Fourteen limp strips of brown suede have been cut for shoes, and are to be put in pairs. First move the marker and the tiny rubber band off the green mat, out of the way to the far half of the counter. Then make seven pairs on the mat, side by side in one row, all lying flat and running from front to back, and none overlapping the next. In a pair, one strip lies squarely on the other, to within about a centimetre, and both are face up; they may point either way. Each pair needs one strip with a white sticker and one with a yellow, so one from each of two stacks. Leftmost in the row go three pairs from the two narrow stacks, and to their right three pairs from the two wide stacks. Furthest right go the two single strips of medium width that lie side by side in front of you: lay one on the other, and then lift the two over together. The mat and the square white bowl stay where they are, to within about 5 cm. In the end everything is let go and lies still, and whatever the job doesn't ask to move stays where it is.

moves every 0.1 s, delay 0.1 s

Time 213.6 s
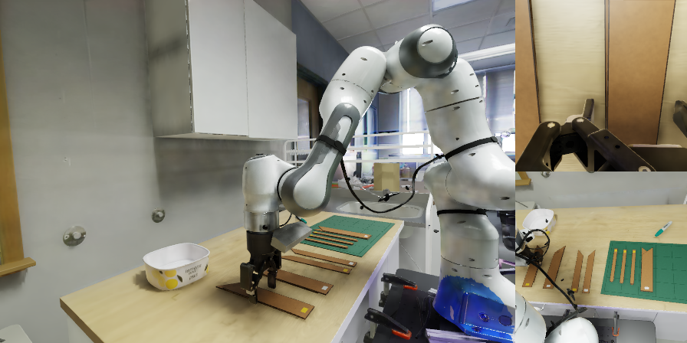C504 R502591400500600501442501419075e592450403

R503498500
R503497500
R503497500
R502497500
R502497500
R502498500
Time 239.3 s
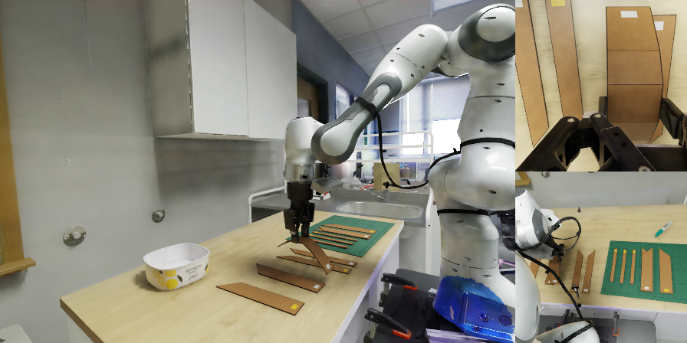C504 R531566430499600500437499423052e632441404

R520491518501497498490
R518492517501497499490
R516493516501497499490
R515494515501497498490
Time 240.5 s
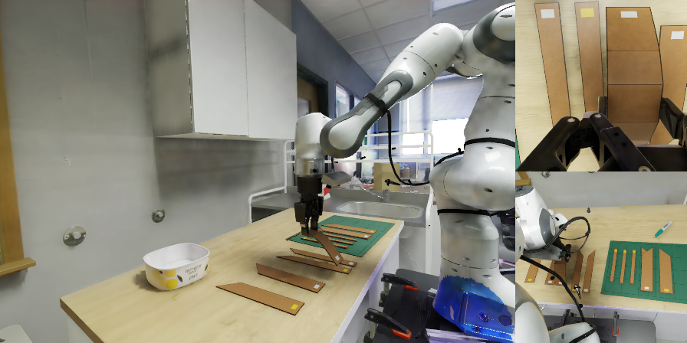C504 R539563435499600500437499422052e640442403

R505498510501498498490
R504498509
R502497506
R500498503
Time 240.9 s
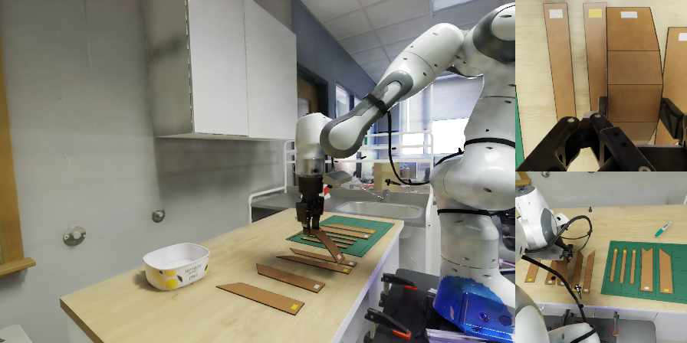C504 R541563437500600500438501422052e641442403

R498498501
R497499500
R497499500
R498500500
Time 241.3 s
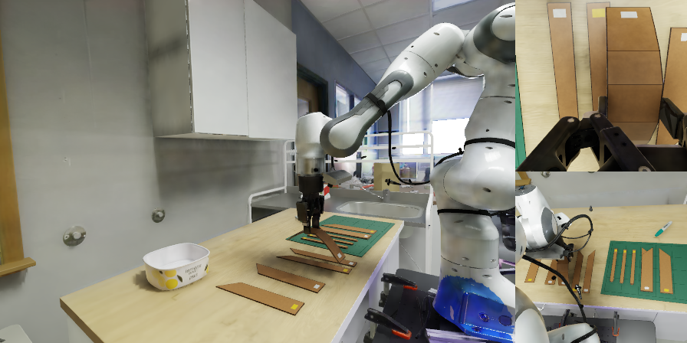C504 R541562437501600501438501421052e641442403

hold
hold
hold
hold
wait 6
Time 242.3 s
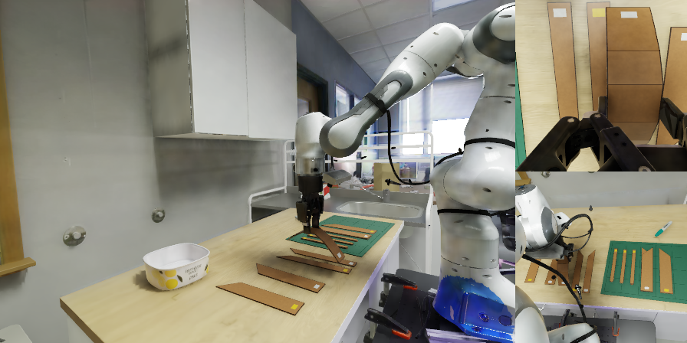C504 R541562438501600501438501421052e641442403

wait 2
R507500512
R515500524
R521500533
R527500541
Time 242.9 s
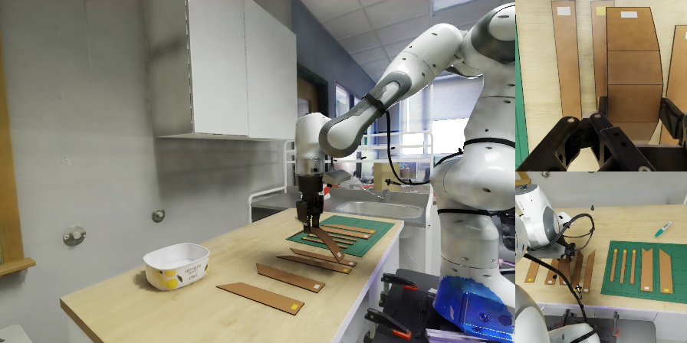C504 R542562440501600501438501421052e640442403

R530499542
R531499541
R532499540500501501490
R532498539
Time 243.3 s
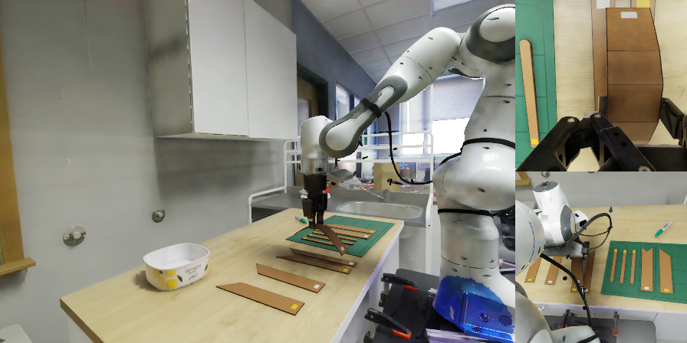C504 R549563453502600501438502422052e641442404

R531497538
R531497539
R530496539
R529496539
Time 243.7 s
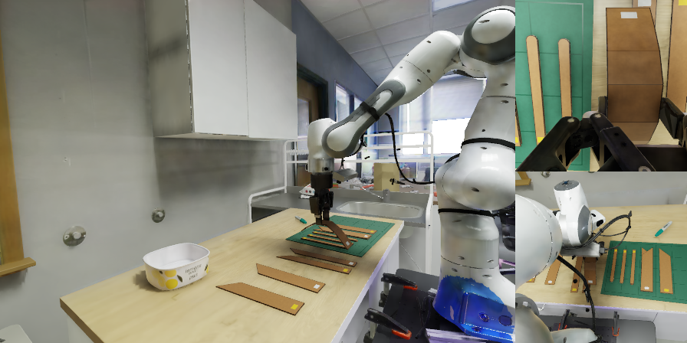C504 R557563465502600501437502422052e642442404

R529497540
R529498541500500501490
R528499540
R528501542
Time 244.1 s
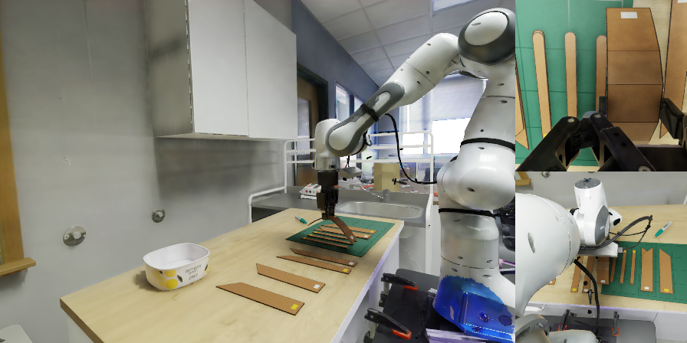C504 R565562477500600501437501423052e643442405

R528502542500501500490
R528502542
R528502543
R527502544
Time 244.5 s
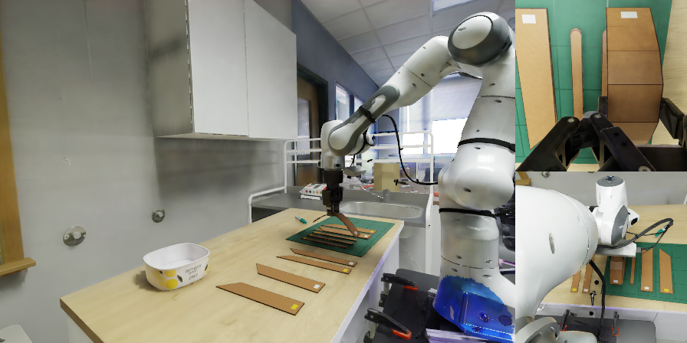C504 R574562488500600500436500424052e641442407

R526502543
R526503544
R526503544
R524503543
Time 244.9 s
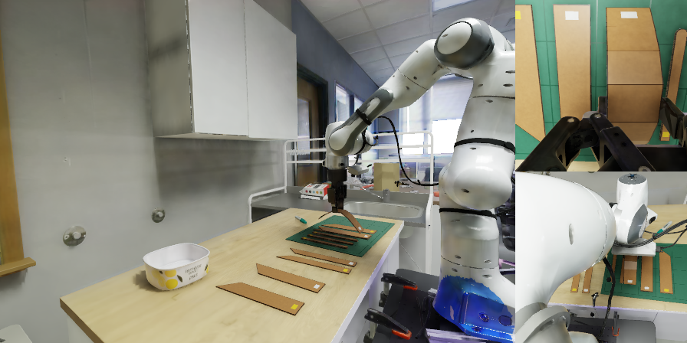C504 R582562500501600501436502423052e638442411

R524503544
R524503544
R524503544
R525504544
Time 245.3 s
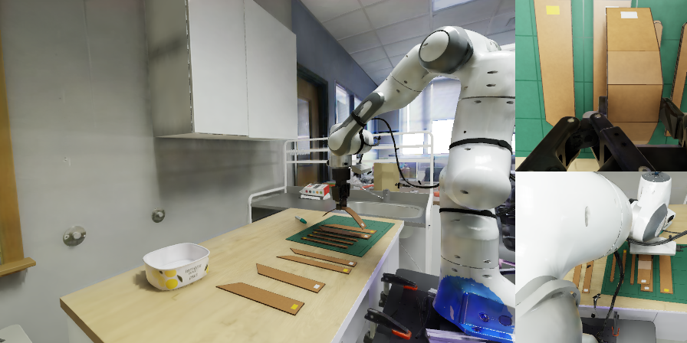C504 R590562512501600501436501423052e633442416

R526504545
R526505545
R524513541
R522521538
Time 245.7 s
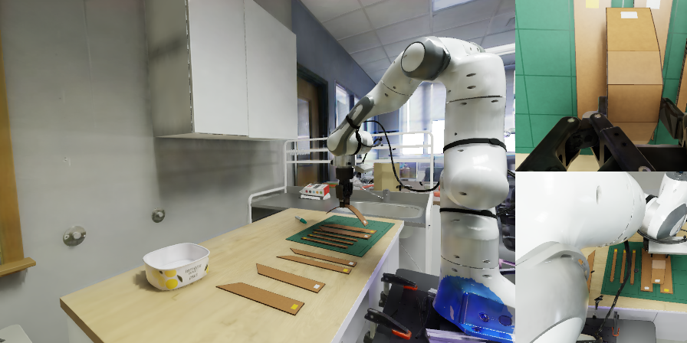C504 R597563524500600501436501423052e625444422

R515535527
R510543519
R506545513
R504535510
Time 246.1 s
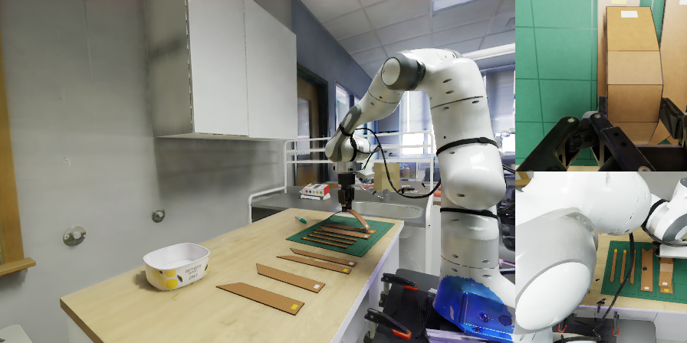C504 R601571530501600499436500423052e617447429

R503529508
R502523507
R502519507502502502490
R502513506502502502490
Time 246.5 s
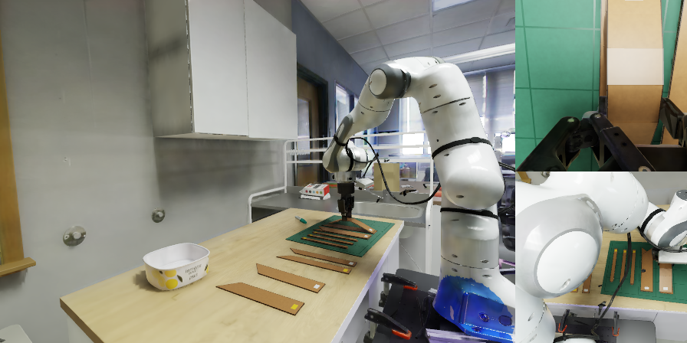C504 R601581531502600499436500423052e610450434

R503512506502501502490
R502510506503501502490
R502510507503501502490
R502511506503501502490
